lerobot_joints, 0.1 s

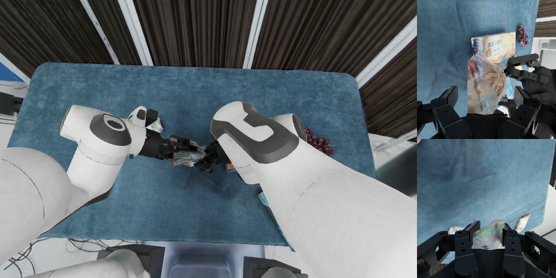R joints -7 -5 33 -152 76 136 35, 357 33 160, -5 68 -73, -88 32 36, 29. L joints 19 -13 -24 -159 -74 124 1, 363 77 177, 5 -74 -67, 8 -66 75, 80. Camera 145 -21 868, 37 5 -93, 11 -99 -1
{"right_j1.pos": -7.4, "right_j2.pos": -4.7, "right_j3.pos": 33.2, "right_j4.pos": -151.6, "right_j5.pos": 75.9, "right_j6.pos": 136.4, "right_j7.pos": 35.3, "right_grip.pos": 34, "left_j1.pos": 18.5, "left_j2.pos": -13.5, "left_j3.pos": -24.3, "left_j4.pos": -158.7, "left_j5.pos": -74.0, "left_j6.pos": 123.9, "left_j7.pos": 0.6, "left_grip.pos": 94}

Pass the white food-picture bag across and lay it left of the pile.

{"right_j1.pos": -7.4, "right_j2.pos": -4.6, "right_j3.pos": 33.3, "right_j4.pos": -151.3, "right_j5.pos": 75.9, "right_j6.pos": 136.4, "right_j7.pos": 35.3, "right_grip.pos": 34, "left_j1.pos": 18.6, "left_j2.pos": -12.8, "left_j3.pos": -24.8, "left_j4.pos": -158.1, "left_j5.pos": -75.2, "left_j6.pos": 124.4, "left_j7.pos": 2.0, "left_grip.pos": 94}
